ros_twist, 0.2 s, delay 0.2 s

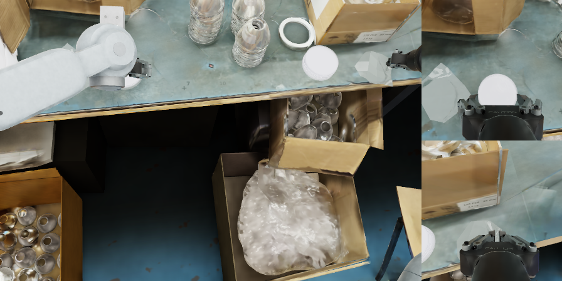R 692 -579 13, 47 -7 -88, -14 -99 0, 9. L 654 89 7, 39 0 -92, 0 -100 0, 84. Camera 158 -8 866, 35 -11 -93, -4 -99 10

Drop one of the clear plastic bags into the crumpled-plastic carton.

right_twist: {linear: {x: 0.001, y: 0.003, z: 0.117}, angular: {x: 0.00, y: 0.00, z: 0.00}}
right_gripper: {position: 0.000}
left_twist: {linear: {x: -0.004, y: -0.005, z: 0.032}, angular: {x: 0.00, y: 0.02, z: 0.00}}
left_gripper: {position: 0.070}
